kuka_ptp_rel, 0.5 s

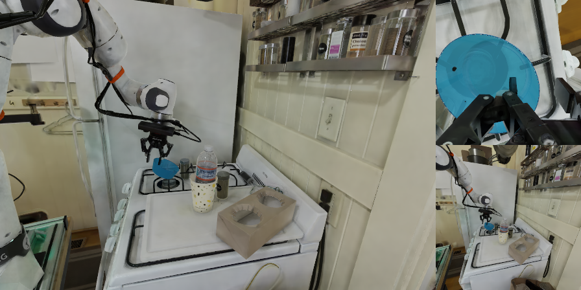R joints 26 17 11 -118 4 124 -29, 418 342 108, -21 -4 -98, -87 47 17, 46. Camera 259 -547 490, 44 84 -32, 89 -45 5

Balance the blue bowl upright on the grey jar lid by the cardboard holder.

PTP_REL {A1 0.02, A2 0.10, A3 -0.06, A4 0.05, A5 0.02, A6 0.02, A7 -0.16}
GRIP(45.8)
